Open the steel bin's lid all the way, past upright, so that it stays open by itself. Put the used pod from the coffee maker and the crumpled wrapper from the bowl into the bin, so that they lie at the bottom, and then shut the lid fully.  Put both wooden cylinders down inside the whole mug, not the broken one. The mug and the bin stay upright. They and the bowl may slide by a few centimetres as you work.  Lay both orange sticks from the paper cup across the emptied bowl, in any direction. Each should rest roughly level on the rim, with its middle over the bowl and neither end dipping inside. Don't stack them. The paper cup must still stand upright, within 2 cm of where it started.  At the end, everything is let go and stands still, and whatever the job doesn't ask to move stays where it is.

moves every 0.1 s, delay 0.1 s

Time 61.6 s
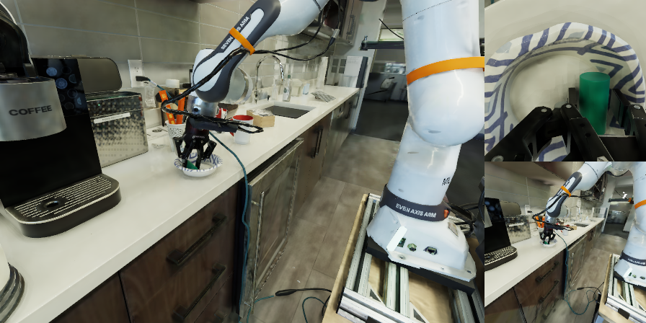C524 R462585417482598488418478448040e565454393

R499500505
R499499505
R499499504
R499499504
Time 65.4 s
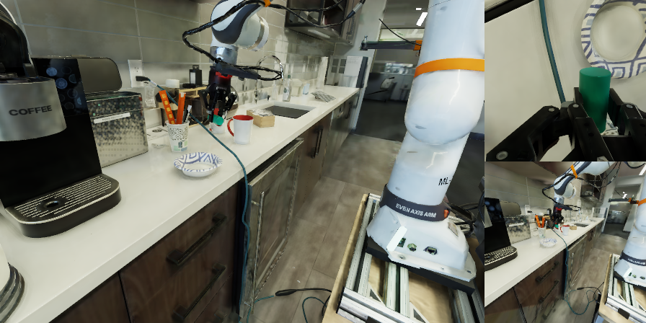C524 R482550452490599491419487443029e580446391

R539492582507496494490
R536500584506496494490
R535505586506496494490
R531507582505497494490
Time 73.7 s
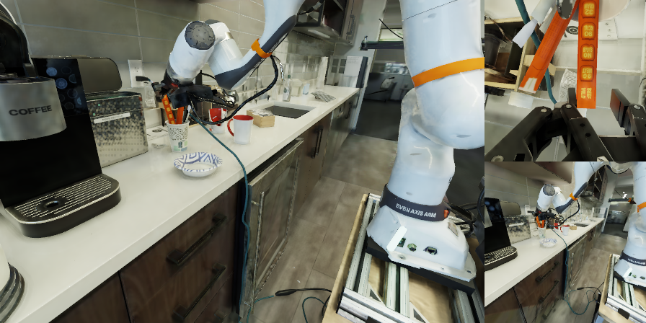C524 R433535467453551572422515439040e561455389

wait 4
R495505508
R489511516
R486514520
R484517521
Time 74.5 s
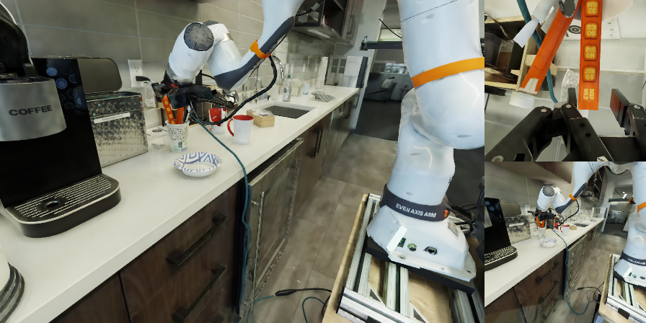C524 R432536470454551573422516440040e560456389

R484517520
R484515518498498501500
R487511512497497501500
R490507507497497501500
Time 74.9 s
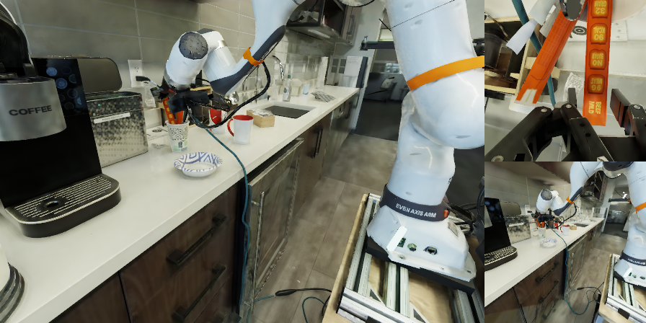C524 R429540475455550574421517441040e555460392

R493504503497497501500
R495502501497497501500
R496502500497498501500
R497503500497498501500
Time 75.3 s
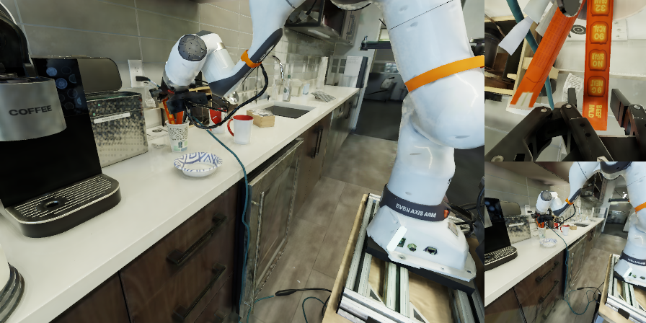C524 R428541476454550573422516440040e554461393

R498503501
R498503500
R499502500
R499501499
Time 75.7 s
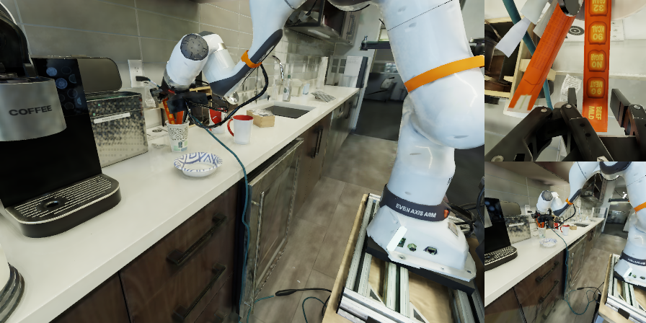C524 R427541476453551572422514439040e554462393

hold
hold
R500500499501499499460
R500500500501500499460
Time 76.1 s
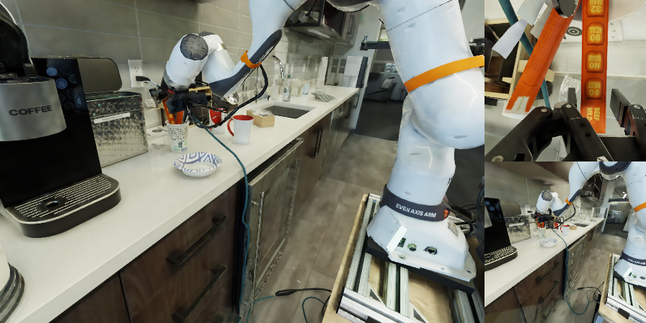C524 R427541476452552571422514438036e554462394

R501500500501500499464
R501500500500500499473
R501500501500500500476
R501500501500500500476
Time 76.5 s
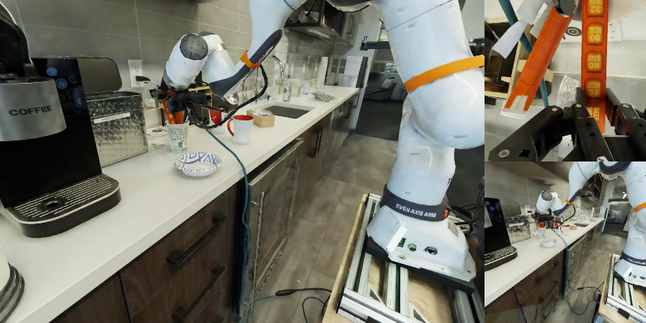C524 R427541476452552571423514438024e554462394

R501499501500500500476
hold
hold
hold
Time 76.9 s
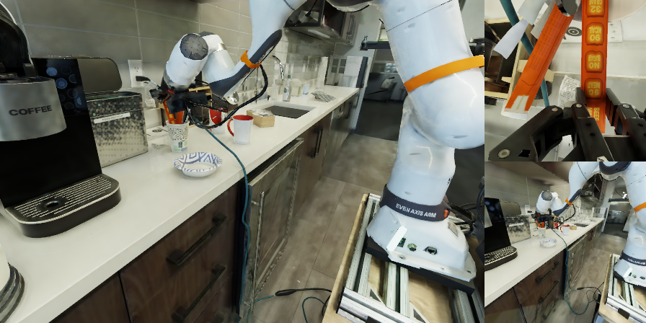C524 R427541476452552571423514438024e554462394

hold
hold
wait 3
R497490501
R494480503
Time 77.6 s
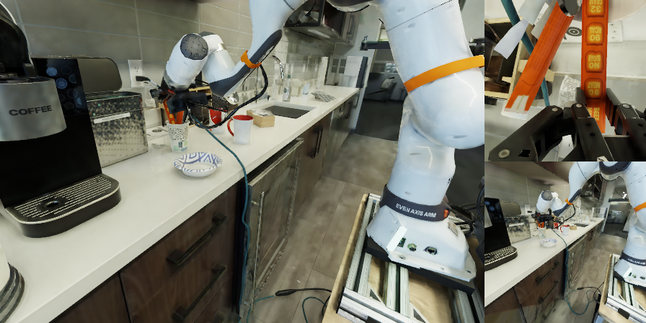C524 R427541476452552571423514438024e554462394

R491471505
R490466506
R490464506
R491464505
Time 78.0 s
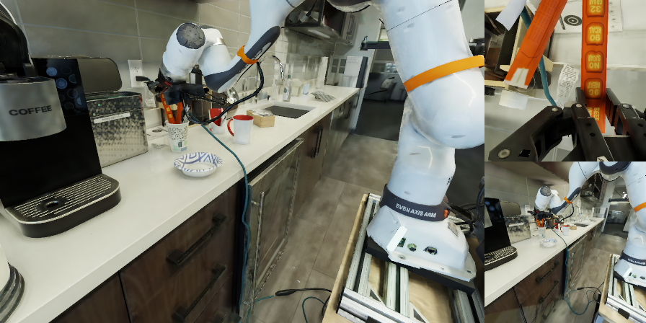C524 R424533478452552571423514437024e555462395

R490459505
R489453506
R488446507
R488441507501503499490
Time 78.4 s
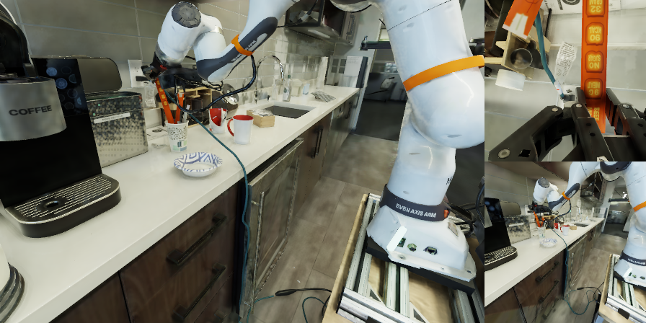C524 R419520480450552570424513436024e556461395

R489449501500502497490
R491459496499502496490
R493484474494499490490
R495505455489496484490
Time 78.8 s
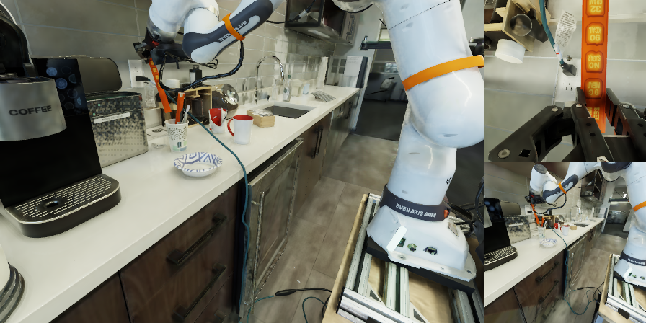C524 R415506479451553569425514436024e556461395

R501525438484493478490
R508537430482491474490
R519547433481489472490
R528553438480488471490
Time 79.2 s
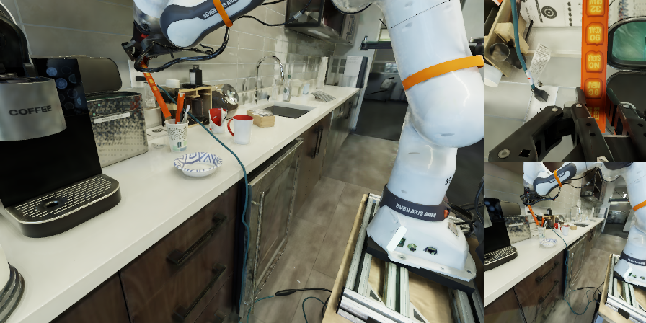C524 R415515459460574554435518426024e556461394

R537560446479487471490
R543565450479486470490
R546570452479486470490
R546573453479486470490
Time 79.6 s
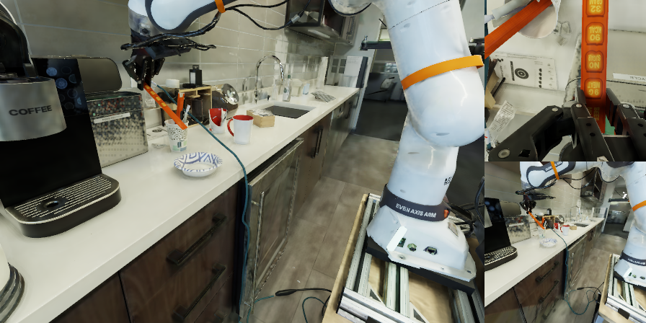C524 R425532443478593531452518414024e555461394

R546573452478486470490
R545573452478486470490
R540565457480487472490
R535558461482488475490
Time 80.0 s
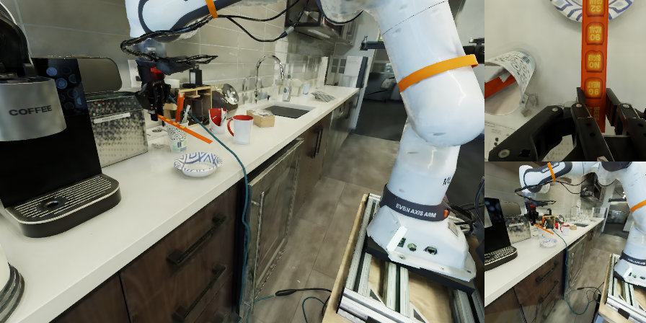C524 R438553429504600509471509405024e552466397

R525543471485491480490
R519532478489494484490
R511517488493497490490
R506507494497499494490
